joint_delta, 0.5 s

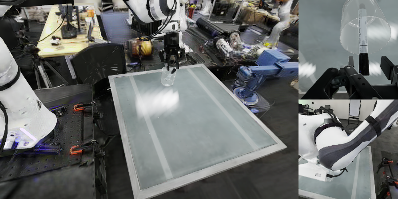R joints 34 40 -13 -92 -22 118 125, 626 162 120, 1 -49 -87, 100 0 1, 50. Camera 290 -429 548, 25 66 -71, 96 -29 7

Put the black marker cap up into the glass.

R427367551452613510388501
